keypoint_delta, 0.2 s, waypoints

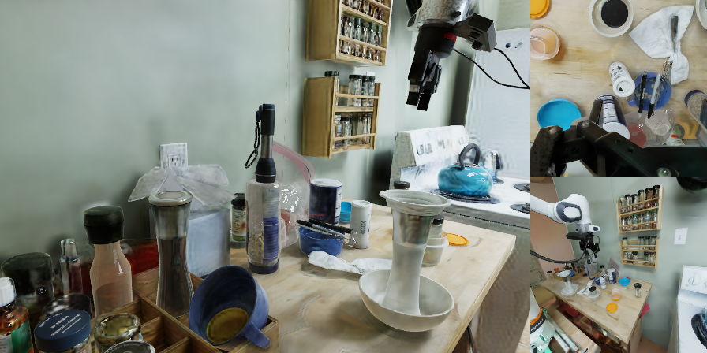R 327 0 751, -18 98 -2, -60 -13 -79, 87. Camera 339, 0 21 98, 100 -2 0

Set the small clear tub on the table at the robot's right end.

R516539528511499502505505506
